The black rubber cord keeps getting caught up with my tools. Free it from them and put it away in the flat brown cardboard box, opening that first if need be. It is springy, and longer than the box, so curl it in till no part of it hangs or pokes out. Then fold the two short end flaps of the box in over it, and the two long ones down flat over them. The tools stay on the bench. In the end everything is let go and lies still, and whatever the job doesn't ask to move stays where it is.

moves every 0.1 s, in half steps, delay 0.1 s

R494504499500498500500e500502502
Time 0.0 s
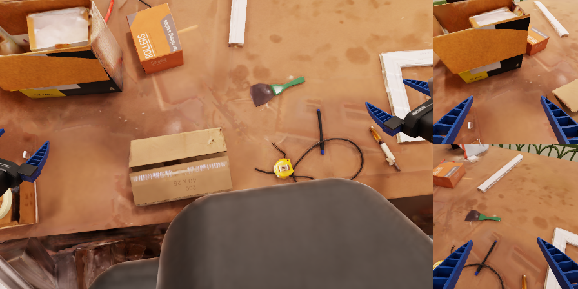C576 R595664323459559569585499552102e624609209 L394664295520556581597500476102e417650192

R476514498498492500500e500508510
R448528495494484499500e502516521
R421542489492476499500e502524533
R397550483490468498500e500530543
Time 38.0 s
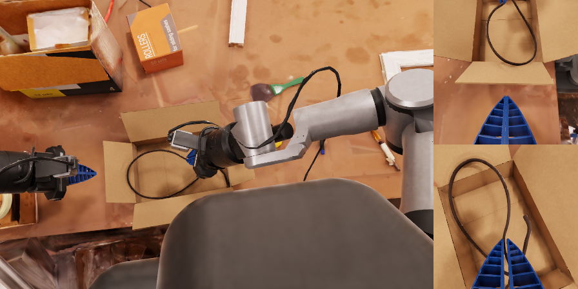C576 R482706292449586501515508598005e575614293 L421696280559580510517500401000e385614213

R528510534496474477496 L506520501
R527514529496472477496 L506522503
R513528519503486482496 L506522503
R497540508510498490496 L506520503
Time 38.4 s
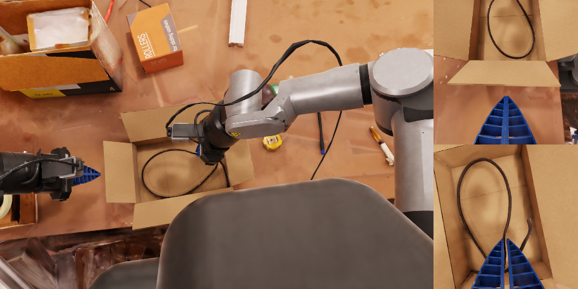C576 R487708297464593490498510599005e567606297 L422700280559580510517500401000e386617213

R489542492509502496496e479530494 L506518503
R488534490508504499496e487530492 L506516503
R490528486506506501496 L504512501
R494518489 L502508500
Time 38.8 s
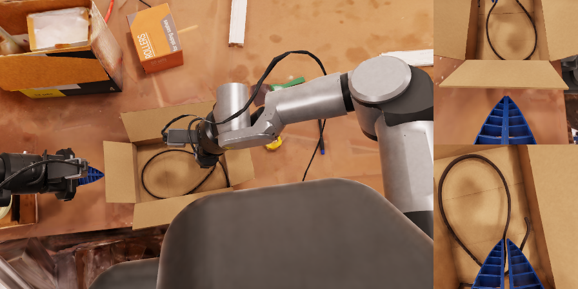C576 R485715298467594498501503600005e562610296 L423704280559580510517500401000e387619214

R496516489502502500496 L502506502
R495516493 L502508502
R496516489502502500496 L502506502
R495514493 L502506500
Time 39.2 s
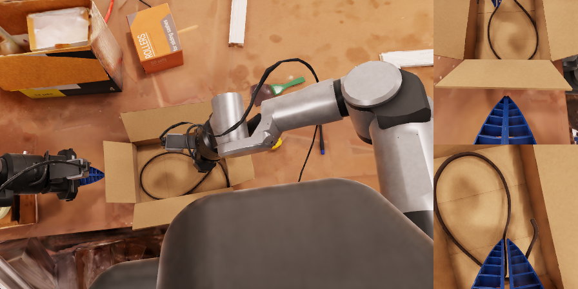C576 R483718297466594501503500600005e561613296 L423705280559580510517500401000e388620214

R498512491502500500496 L502504502
R497512493 L502506502
R497512493502502500496 L502506502
R497512495e503520492 L502504500
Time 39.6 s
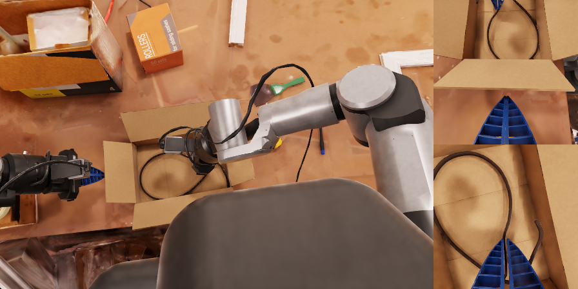C576 R482720296466594503504498600005e560614295 L424706280559580510517500401000e388621215

R501508494e505516495
R501504494
hold
hold
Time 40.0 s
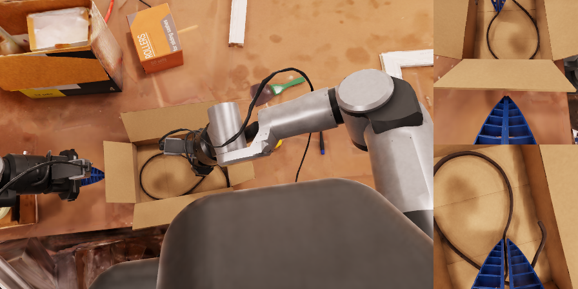C576 R482721296466594504504498600005e560616294 L424706280559580510517500401000e388621215

hold
R502502498
hold
R502502498500500500514
R502502498500500500514
R502500500500500500511
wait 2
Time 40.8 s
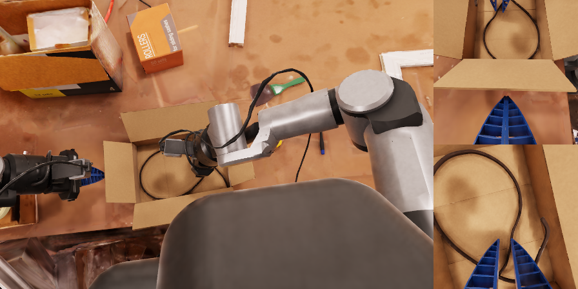C576 R482721295466594503504498600017e560616294 L424707280559580510517500401000e388621215

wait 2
R500474500
R500446500
R517424505508490501500
R539420507514482503500
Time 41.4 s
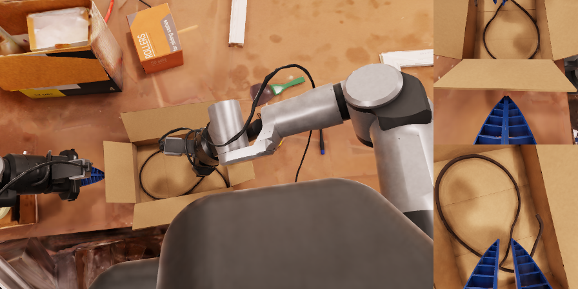C576 R483714295466594503503497600017e563612295 L424707280559580510517500401000e388621215

R564422506518474501500
R577424504520468502500
R585426503520468502500e598438486
R582426505520468502500e600440474
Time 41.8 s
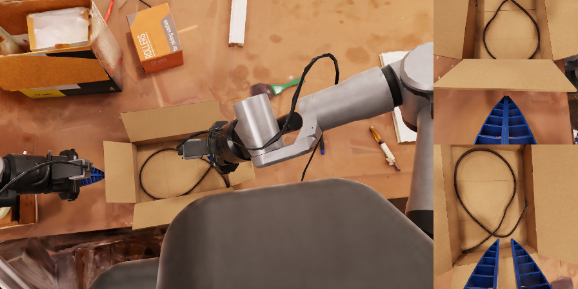C576 R497699296464593509484485597017e578600296 L424707280559580510517500401000e388621215

R573442503520472502500
R564458504518474503500
R549474499512480502500
R554484504514480503500
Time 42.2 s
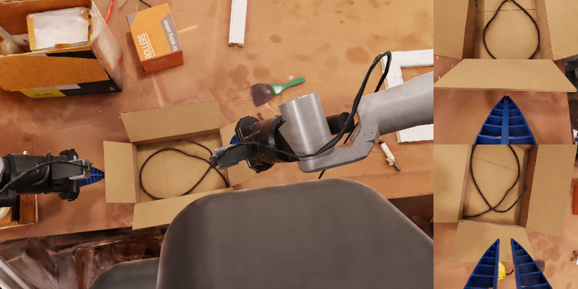C576 R511689297461591513465472589017e595590290 L424707280559580510517500401000e388621215

R561492501516474503500
R553500500510484502500
R543520498510484502500e546514462
R543538498514478503500e546528460
